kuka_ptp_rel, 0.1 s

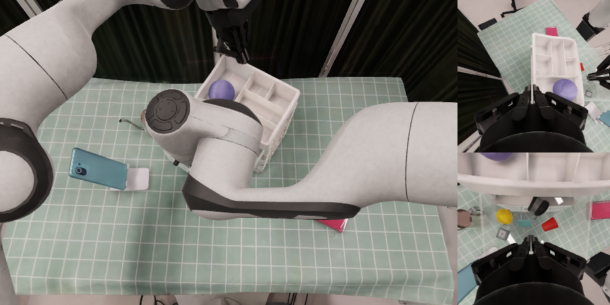R joints -53 42 87 -134 -63 121 61, 439 -4 159, 13 -9 -99, -52 -86 0, 4. L joints 12 62 -66 -58 31 97 40, 668 -95 261, -19 -34 -92, -85 53 -2, 5. Camera 175 -64 878, 37 0 -93, 1 -100 0

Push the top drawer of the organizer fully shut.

R: PTP_REL {A1 0.42, A2 -0.28, A3 -0.39, A4 0.46, A5 -0.39, A6 0.07, A7 -0.57}
R: GRIP(42.2)
L: GRIP(0.0)
